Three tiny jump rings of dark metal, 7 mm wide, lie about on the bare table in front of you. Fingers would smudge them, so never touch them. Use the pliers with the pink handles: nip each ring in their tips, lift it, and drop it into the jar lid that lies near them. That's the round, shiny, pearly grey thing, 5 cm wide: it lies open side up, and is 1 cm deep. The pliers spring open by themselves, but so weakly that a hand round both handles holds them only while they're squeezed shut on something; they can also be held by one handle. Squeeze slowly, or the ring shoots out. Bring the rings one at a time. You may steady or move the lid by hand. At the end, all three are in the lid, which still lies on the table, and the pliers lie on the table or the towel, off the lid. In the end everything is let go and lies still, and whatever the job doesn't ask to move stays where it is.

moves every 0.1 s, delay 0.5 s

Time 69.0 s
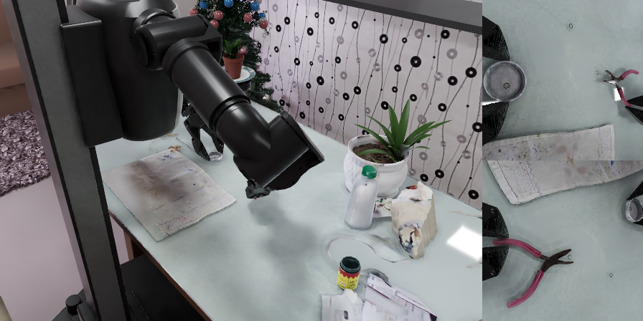C532 R507695508483581556596502527009e509593402 L474698566545571446423500436048e367618587

R500501503
R500502503500501500492
R499502502
R499501503
R499501503
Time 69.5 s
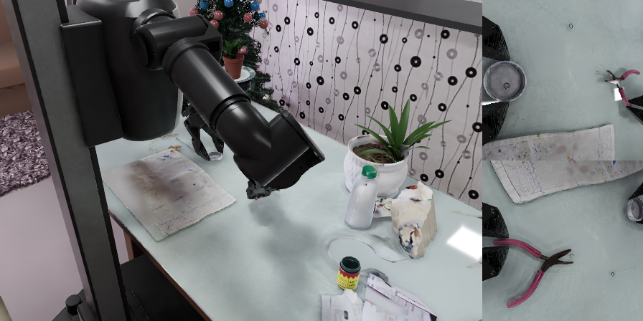C532 R508696507483581556596501527009e509593401 L474698566545571446423500436048e367618587

R500501502500500499492
hold
R499499502
R498499503
R499499503
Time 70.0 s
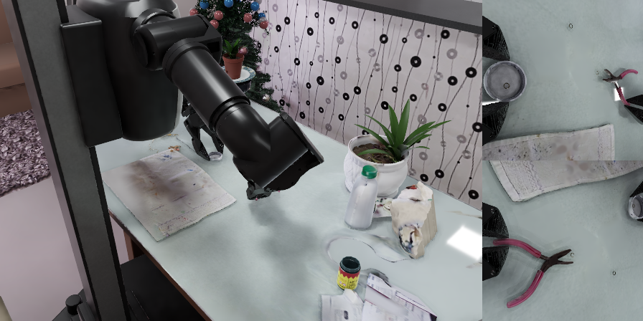C532 R508697508484581556597502526009e509594402 L474698566545571446423500436048e367618587

R499499502
hold
hold
hold
hold
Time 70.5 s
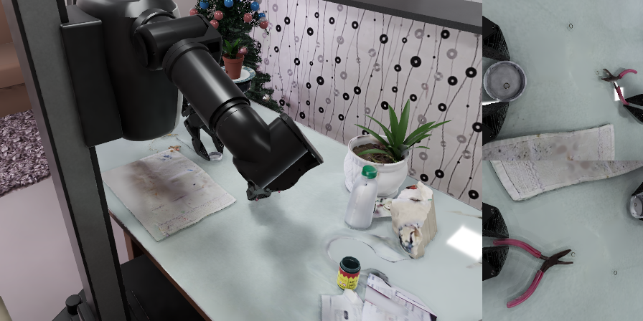C532 R508697508484582556597501526009e509595402 L474698566545571446423500436048e367618587

R500501501
R499501502
R499501502500499500492
R499502502
R499502502
R499502502
R500501502501499501492
R499501501
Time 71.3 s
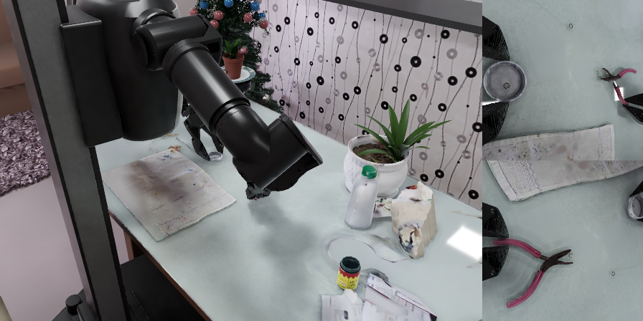C532 R507697509484581556597501526009e509595402 L474698566545571446423500436048e367618587

R500503500
R498502501
R498502502
R499502501
R500502500
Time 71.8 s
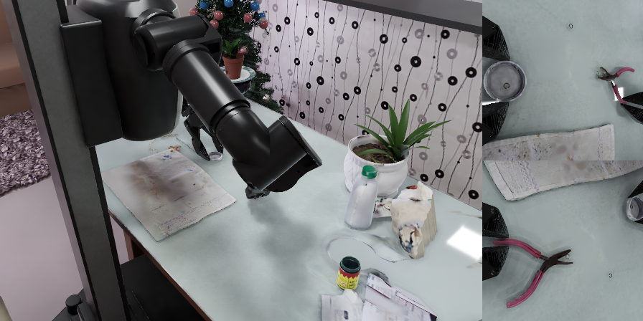C532 R507697510483581557596501527009e509596403 L474698566545571446423500436048e367618587

R500502500
hold
hold
hold
hold
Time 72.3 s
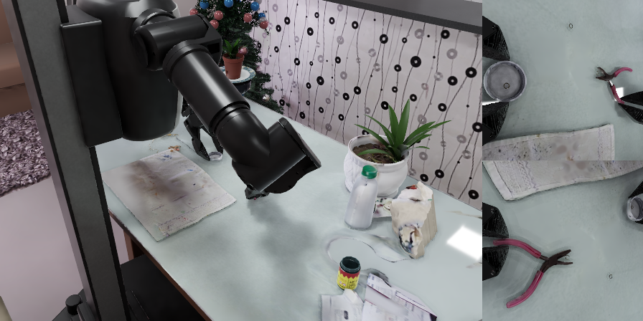C532 R507698511483581557596501527009e508597404 L474698566545571446423500436048e367618587

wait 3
R500501499499500500514
R500501499499500500511
R500501499500500500508
hold
R501501499
R501501498
R501501498
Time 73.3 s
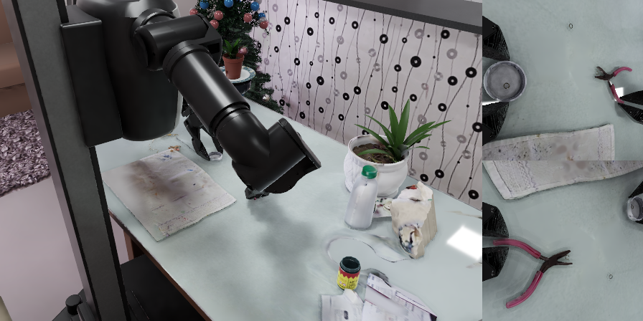C532 R506699511483581557596501528013e508598404 L474698566545571446423500436048e367618587

R502495500499499499516
R504490501499499499516
R504490503501499500512
R505488508502497500523
R508488508501496500520
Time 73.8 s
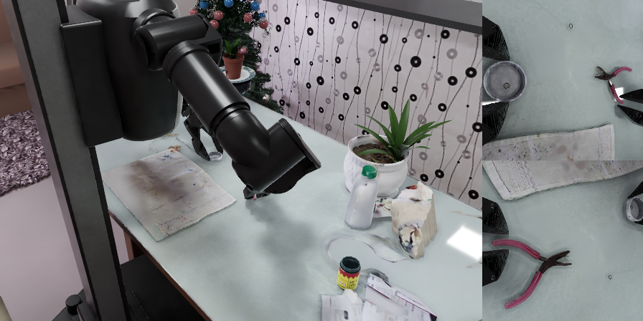C532 R506699511483580557596501528018e508598404 L474698566545571446423500436048e367618587

R512491512501495499534
R512495513501495499525
R508497511501497499517
R505499509501497499525
R504501509500496500520
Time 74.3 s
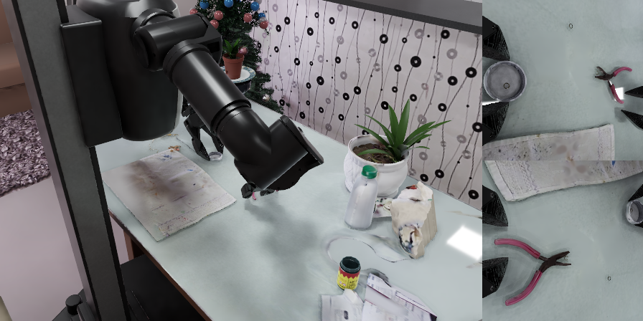C532 R507696511481581555595502531042e510597404 L474698566545571446423500436048e367618587

R505500510500496500515
R505499510501497500506
R504501508
R502502507501498500500
R501502507
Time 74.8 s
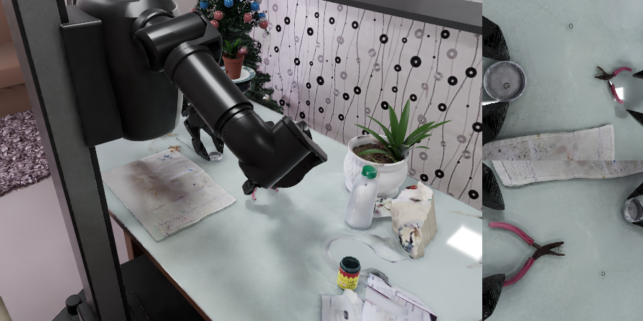C532 R511696514479582553593500537080e511599407 L474698566545571446423500436048e367618587

R500501507
R500500505
R499500504
R500501504
R499501504
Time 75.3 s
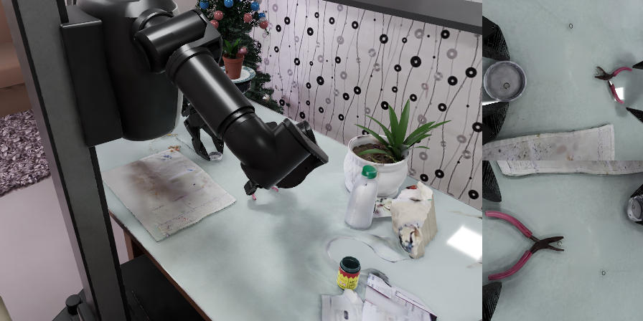C532 R514698517477582552591500541091e512601410 L474698566545571446423500436048e367618587

R499501504
R499500504
R499500504
R499499504
R498499504
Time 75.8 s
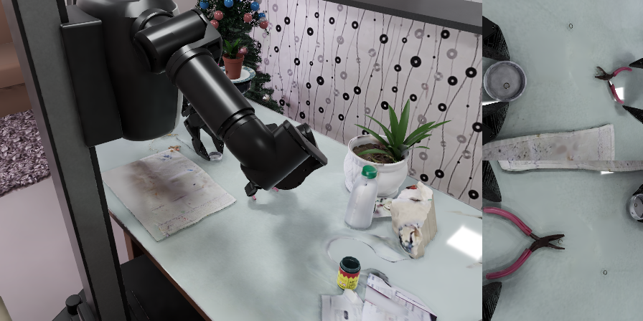C532 R514699517477582552591500541091e512603412 L474698566545571446423500436048e367618587

R499499503
R499500503
R499500503
R498500504
R498500504
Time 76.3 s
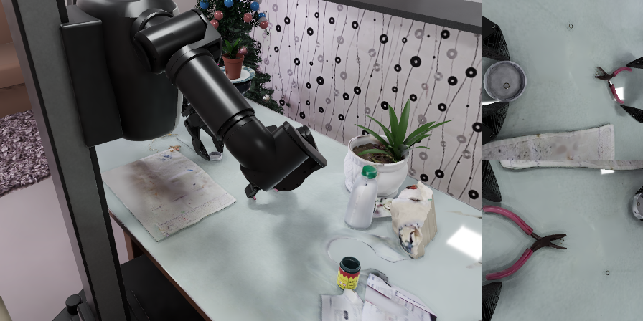C532 R514701518477582552591500541091e512603412 L474698566545571446423500436048e367618587

R498500503
R498500503
R498500503
R498500503
R498500502
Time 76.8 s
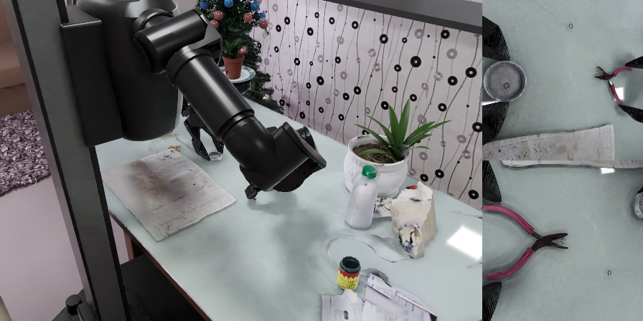C532 R514702518477582552591500541091e511604412 L474698566545571446423500436048e367618587

R498499502
R498499501
R498499501
R498499501
R499500501
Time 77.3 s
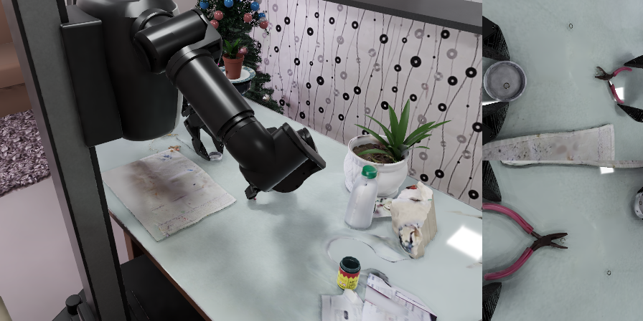C532 R514702518476582552591500541092e511604413 L474698566545571446423500436048e367618587

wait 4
R500498500500499500495
R501497499500499500495
R502497498500500500495
R502496498500500500492
R502496498500500500492
R502496499500500499492
R502497500500500499492
R502497500500500500492
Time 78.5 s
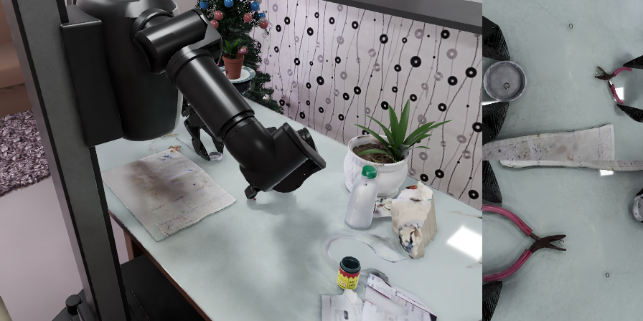C532 R514702518476582552591500542089e511604413 L474698566545571446423500436048e367618587

R503498500500501500492
R503498500500501500492
R502499499500500500492
R501499499500500500492
R502499499500500500492
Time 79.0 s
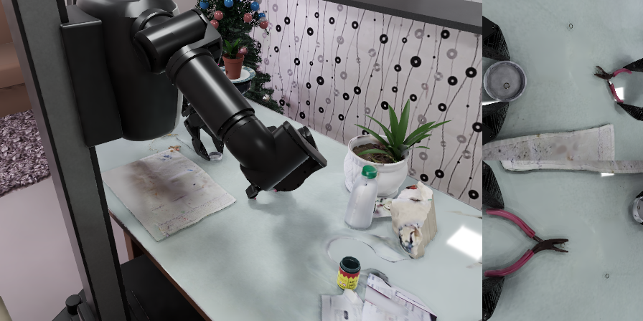C532 R513701517476582552591500542078e512603412 L474698566545571446423500436048e367618587

R502499500500500500495
R501500500500500500506
hold
hold
hold
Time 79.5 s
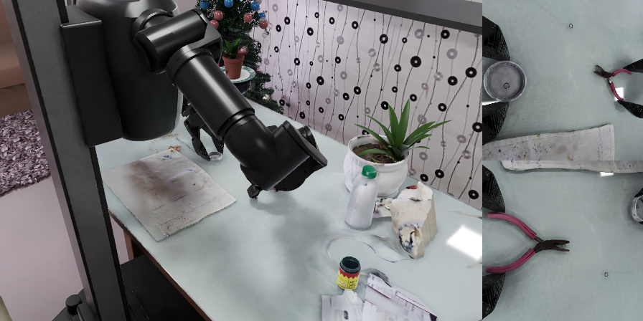C532 R514700517476582552591500542071e512603412 L474698566545571446423500436048e367618587

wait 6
R501499500
R501498500
R499493501
R498489502
R494490508503499500500
R491494512503498500500
R487497512503498501500
R489497510502498501500
R490498509502498501500
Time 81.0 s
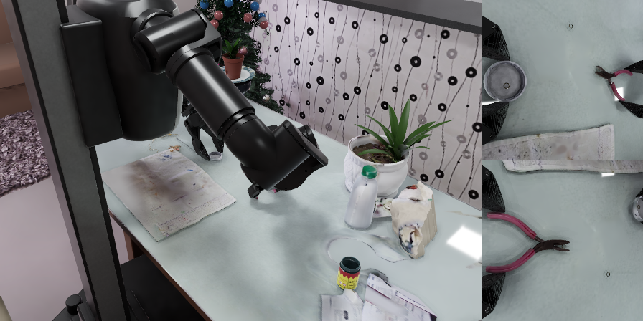C532 R514700517475582551591501542071e512603412 L474698566545571446423500436048e367618587

R488498511503497501500
R486498513503497502500
R486499512502498502500
R487498513502498501500
R489499510502498501500
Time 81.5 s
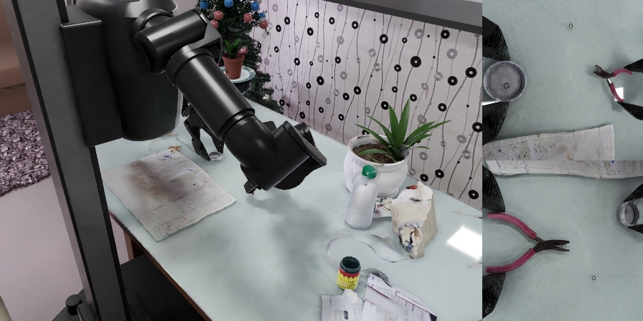C532 R511698521474581553590500544071e512604412 L474698566545571446423500436048e367618587

R489498510503498501500
R488498511503497501500
R486498512503497502500
R486498512502498502500
R487499512502498501500
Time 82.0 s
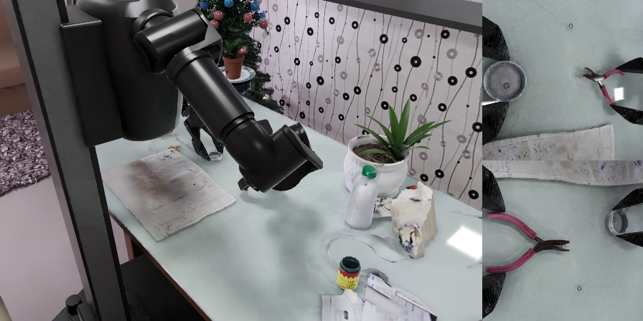C532 R505698526471578555588500547071e511607415 L474698566545571446423500436048e367618587

R486498513503497501500
R488498511503497501500
R489498511502498501500
R488498512502498501500
R486498512503497501500
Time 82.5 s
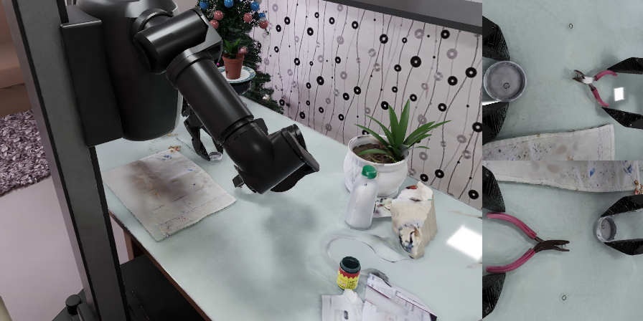C532 R500698530467576557587500549071e510609417 L474698566545571446423500436048e367618587

R486498512503497502500
R487498512502498502500
R488498512502498501500
R490498508
R492498508
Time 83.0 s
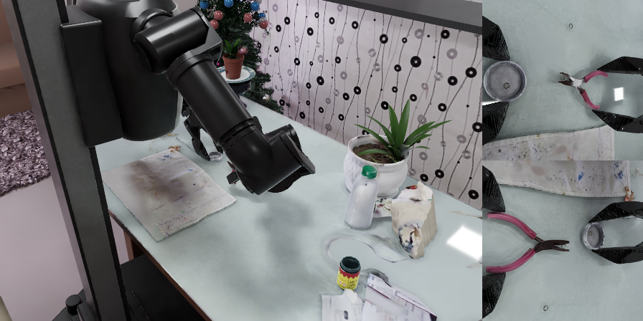C532 R495698536464573558585500552071e509612421 L474698566545571446423500436048e367618587

R493498510
R493497511
R494498510
R494498509
R494498508
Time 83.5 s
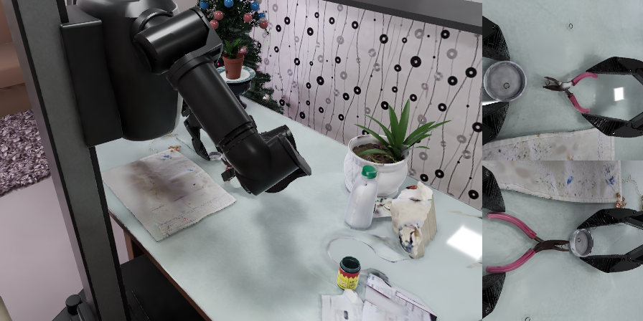C532 R491698540462571559584500555071e509615424 L474698566545571446423500436048e367618587

R495498507
R496498507
R496498506
R496499506
R496499506
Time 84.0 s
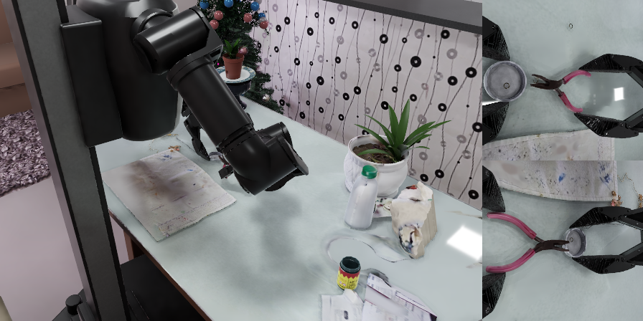C532 R488698544461571559584500555071e508617427 L474698566545571446423500436048e367618587

R496498505
R496498505
R496498505
R496498505
R498498504
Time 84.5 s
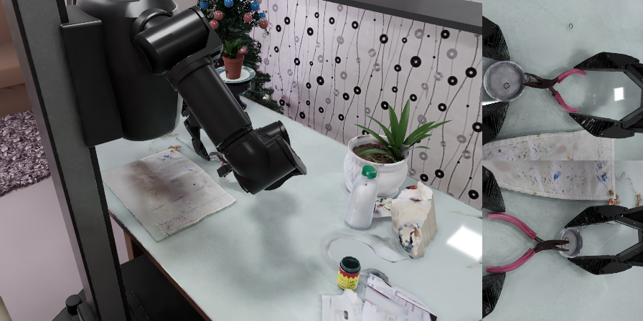C532 R487698546461571559584500555071e508618428 L474698566545571446423500436048e367618587

R498499503
R498499503
R497500503
R496499504
R497499504
